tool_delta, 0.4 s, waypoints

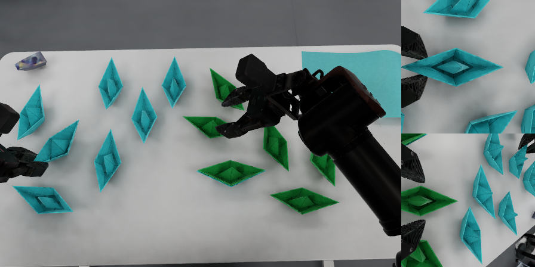R 44 759 390, -64 74 18, 27 0 96, 59. L -396 821 298, 25 91 32, 79 0 -62, 23. Camera 857, 0 91 42, 100 0 0

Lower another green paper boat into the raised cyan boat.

R501499500500500501492 L518500459500500500498
